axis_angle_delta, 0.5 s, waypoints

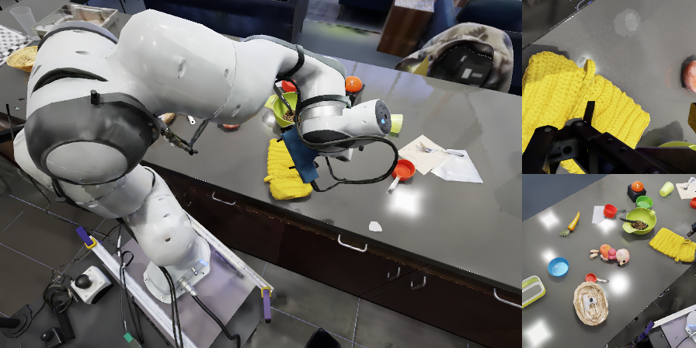R 387 -94 175, -3 60 -80, 28 77 57, 88. Camera -36 -342 796, 43 35 -83, 63 -78 0

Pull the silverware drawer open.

position: -2.8 -21.6 -7.5; rotation: 0.39 -0.32 -0.86 42.5; gripper: 8.8
